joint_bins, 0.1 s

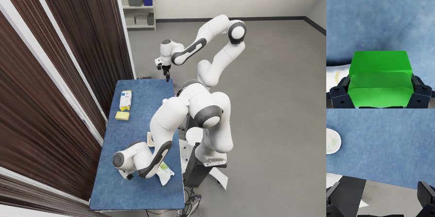R joints 11 -37 -28 -163 -21 127 -61, 316 -333 221, 0 0 -100, 31 -95 0, 85. L joints 13 14 8 -133 -13 128 -61, 417 385 91, -24 -25 -94, 73 -68 0, 59. Camera 265 714 1116, 5 -62 -78, -100 -7 -1

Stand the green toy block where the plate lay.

128 128 128 128 128 128 128 254 122 127 123 130 125 127 119 55
